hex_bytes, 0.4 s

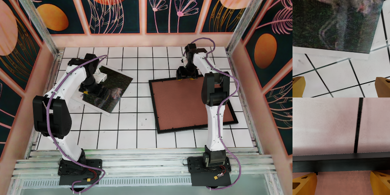R 237 923 664, -6 99 12, 99 5 9, 61. L -252 823 488, 1 100 5, 93 1 -36, 78. Camera 948, 0 87 50, 100 0 0

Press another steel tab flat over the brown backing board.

7A980182D7847A77D959F800800800800800800251
